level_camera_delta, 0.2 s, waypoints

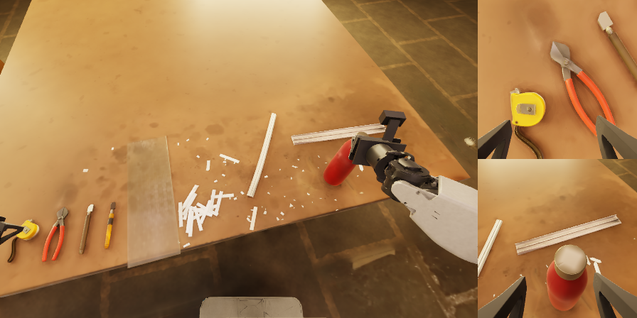R 344 519 375, 13 53 84, 99 0 -15, 58. L -673 694 196, 18 90 39, 91 -1 -41, 73. Base. Head 0 58. Camera 826, 0 85 52, 100 0 0

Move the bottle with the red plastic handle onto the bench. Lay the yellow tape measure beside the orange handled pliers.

R500492492501500500501 L501494497500500500501 B500500500
